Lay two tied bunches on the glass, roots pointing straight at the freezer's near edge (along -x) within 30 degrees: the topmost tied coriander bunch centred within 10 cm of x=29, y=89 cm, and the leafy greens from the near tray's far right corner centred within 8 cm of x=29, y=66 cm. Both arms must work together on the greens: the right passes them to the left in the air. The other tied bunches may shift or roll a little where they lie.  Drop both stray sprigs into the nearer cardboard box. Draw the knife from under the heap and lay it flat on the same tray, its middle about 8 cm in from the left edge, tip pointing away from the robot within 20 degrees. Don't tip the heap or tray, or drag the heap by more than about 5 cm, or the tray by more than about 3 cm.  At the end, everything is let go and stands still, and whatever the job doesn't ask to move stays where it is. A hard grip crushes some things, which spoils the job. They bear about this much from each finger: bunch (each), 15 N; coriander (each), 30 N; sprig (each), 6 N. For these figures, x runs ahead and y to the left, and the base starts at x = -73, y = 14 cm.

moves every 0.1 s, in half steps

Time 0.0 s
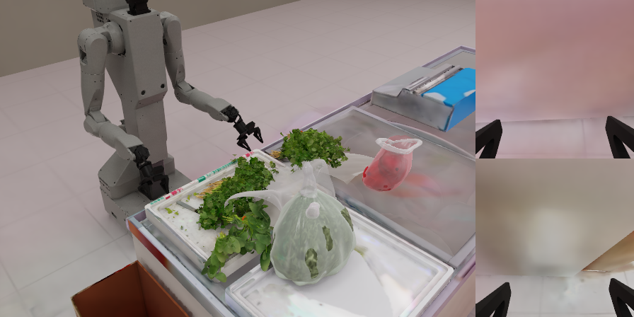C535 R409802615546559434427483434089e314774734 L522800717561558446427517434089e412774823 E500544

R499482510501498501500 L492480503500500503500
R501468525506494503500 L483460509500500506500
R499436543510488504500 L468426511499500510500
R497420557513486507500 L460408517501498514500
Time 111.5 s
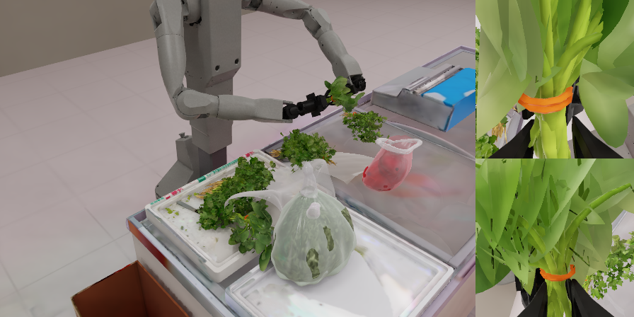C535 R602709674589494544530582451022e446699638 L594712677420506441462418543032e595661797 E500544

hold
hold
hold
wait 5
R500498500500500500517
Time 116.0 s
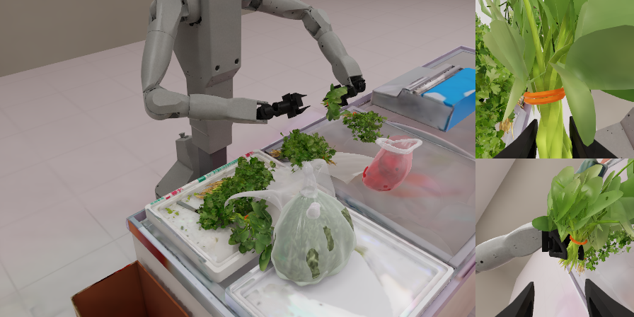C535 R572705662589498546529580448046e417692626 L595716677421509439460418540027e595662797 E500544

R453532427489512515500e447466472 L519528515507494501500
R445532424491512516500e439460471 L525540517508490500500
R433526419488512516500 L532550521513488498500
R453530421488514513500 L520532516508492500500
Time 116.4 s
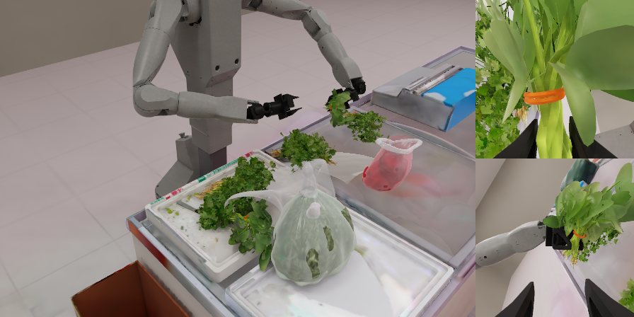C535 R563705656590503544524580445046e407687622 L600724680425514435456416532027e594663798 E500544

R453530421489514515500 L520532516508492500500
R445528424489512515500 L526536516508490500500
R432524421488512516500 L532546519511488500500
R450528421489512515500 L522532515508492500500
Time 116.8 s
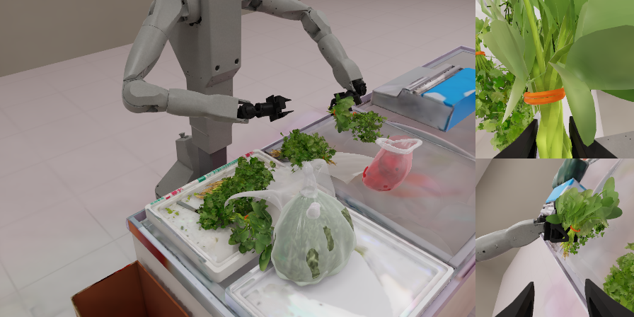C535 R553705649590509542519579442046e398681620 L606731684430520431453415523027e594664799 E500544

R450530421489514515500 L513532512511492500500
R442528425489512515500 L513538512515492495500
R427526422488512516500 L520544513517490494500
R446530423489514515500 L513528509511494497500e492510506
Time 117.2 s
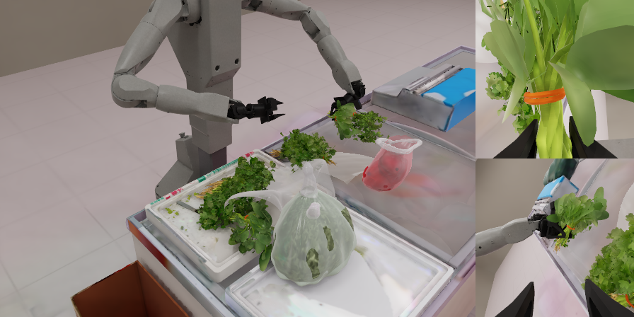C535 R544705643590515540514577438046e389674618 L608739686435529430449415511027e593665800 E500544

R447530421489514515500 L510526509513494495500e493508510
R439528425488512516500 L507532510518492492500
R426528421487512518500 L505542513522492491500
R443528423488514513500 L503520508513496495500
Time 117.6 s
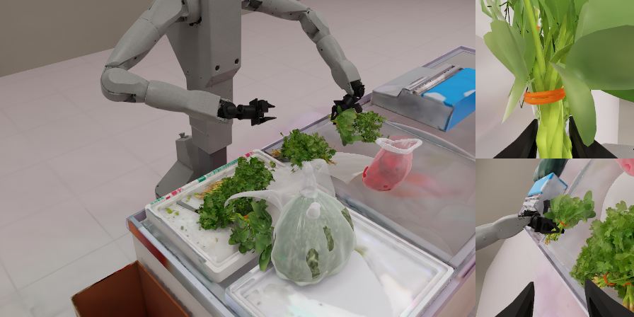C535 R535706636590522538509575435046e380668617 L610746687441542431444417498027e592665801 E500544

R444528422488514513500 L503516506513496495500
R438528426488512516500 L503520503515494492500
R425528422487512518500 L503524503519494491500
R442528425486514515500 L501510501511496494500
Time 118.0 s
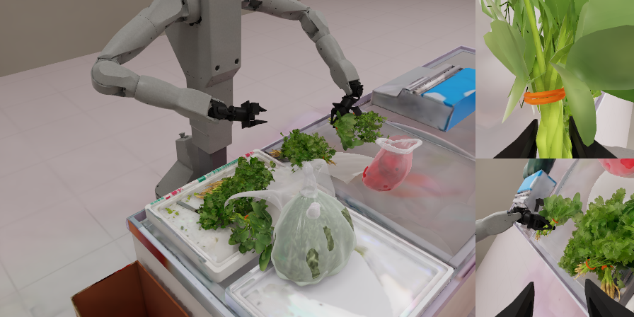C535 R525708630589528535503573432046e373661617 L611752688446553435439422486027e592665802 E500544

R442528425486514515500 L501512501513496495500
R433528425485514516500 L504516501515496492500
R422528420482514519500 L504524501521496489500
R438528426485512516500 L500512497511498494500
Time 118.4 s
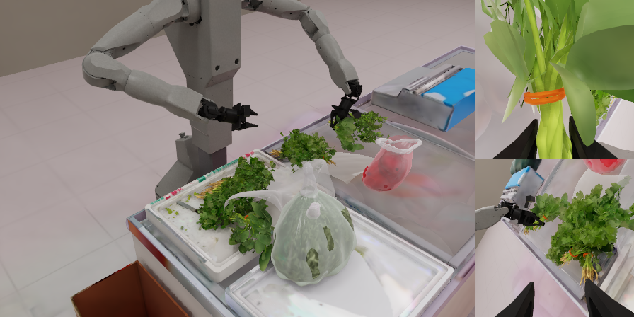C535 R516709624588535531497569428046e366653618 L612756690452564440435428475027e592664802 E500544

R439528425487514518500 L498510496511496494500
R432530426485514519500 L500518497515494492500
R419530420482514519500 L497524497518496492500e507492487
R435528426485512516500 L496514496511498497500e509488487
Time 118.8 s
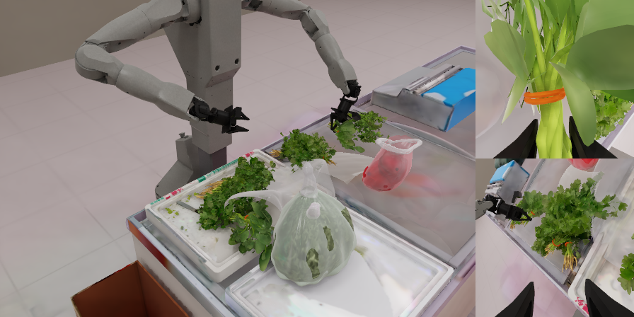C535 R506711617586543526490565425046e360646620 L613761691458573446433435465026e593664802 E500544

R436528428485514516500 L500508492510498495500
R429530426484514518500 L500510489510498495500
R416530420481514521500 L498518490511498494507
R432526426484514518500 L495516493507500495500
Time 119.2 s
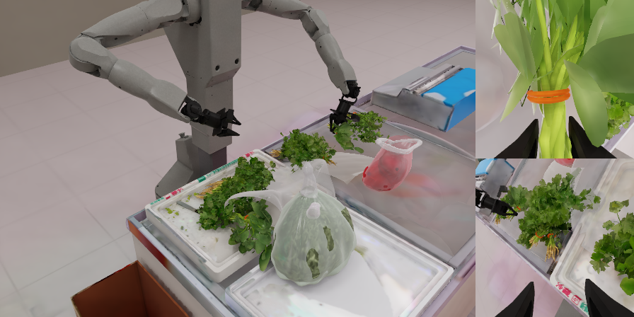C535 R498712611584550521484559421046e356640621 L612762691459577450433438460026e594663800 E500544

R432528429485514519500 L500518494507500493500
R424532429484514520500 L504520498510498493500e508490483
R411536423481514523500 L504524498511498491500e511488480
R428528430484512518500 L510512495507500493500
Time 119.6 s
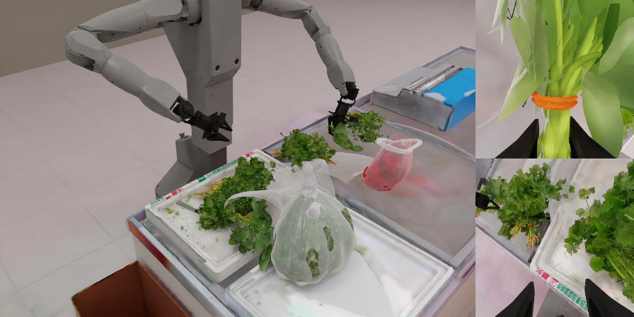C535 R488716605580558515477553418046e352634623 L611765690461580454432442456025e594662798 E500544

R431524430485512516500 L513506495503500494533
R422526425482514519500 L507506498501500496533
R409532421480516522500 L500504500501500499522
R424526429484514518500
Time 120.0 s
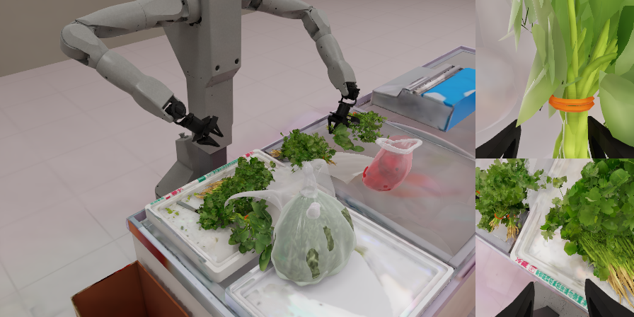C535 R479719599575565509470545416046e349629625 L614766690464581454431444455057e595662798 E500544

R425522431484512518500 L496502499e507488493
R418524427481512521500 Le507488493
R408526423480514522500 L500496494
R423520434484514518500 L498498496
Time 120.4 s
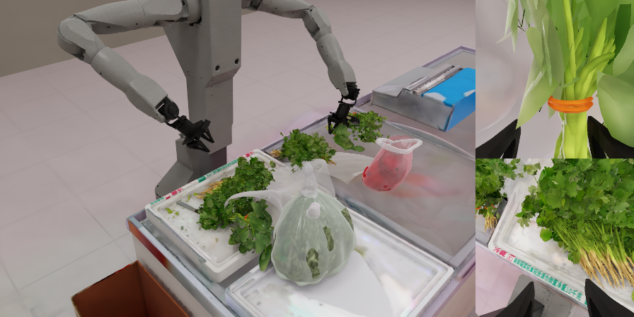C535 R469722593570571502465537414046e346625627 L613766690464581455431444455057e595661797 E500544

R424522429484514518500
R418526427482512519500 L499504504
R407532421480514522500
R425522436485512516500
